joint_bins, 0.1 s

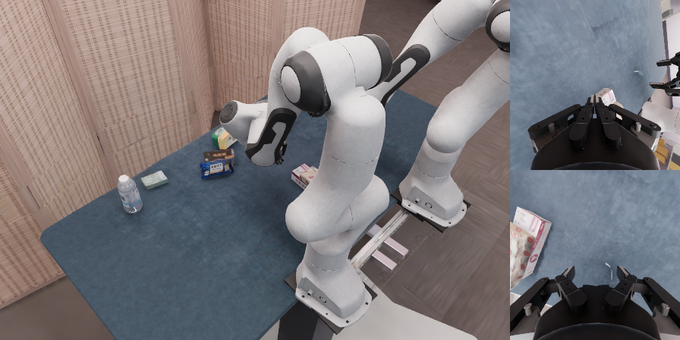R joints 15 -19 -2 -171 -3 151 -59, 306 -178 103, -1 -2 -100, 49 -87 1, 85. L joints -14 1 2 -152 -57 139 16, 368 80 92, -11 -54 -84, -39 -75 53, 1. Camera -314 776 1078, 52 -45 -73, -65 -76 1

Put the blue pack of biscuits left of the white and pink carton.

123 133 120 127 122 134 113 254 130 130 130 132 137 133 149 0
